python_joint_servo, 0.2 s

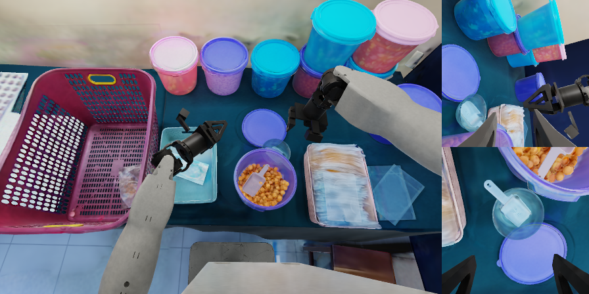R joints -44 -48 64 92 25 43 78, 530 -199 234, -15 16 -97, 18 97 14, 71. L joints -14 14 -9 -112 80 37 -8, 504 65 305, 69 -68 -25, -8 -41 91, 34. Torso joints -88. Base. Head 0 66. Camera 166 61 895, 41 1 -91, 1 -100 0
right.servo_j([-0.770, -0.838, 1.124, 1.597, 0.435, 0.746, 1.358])
right.gripper.move(0.071)
left.servo_j([-0.242, 0.239, -0.161, -1.963, 1.402, 0.638, -0.137])
left.gripper.move(0.034)
torso.move(-0.088)
base.move(0.000, 0.000, 0.000)
head.move(0.000, 1.156)

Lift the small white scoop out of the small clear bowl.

right.gripper.move(0.072)
left.gripper.move(0.035)
base.move(0.007, 0.000, 0.000)
head.move(0.000, 1.158)
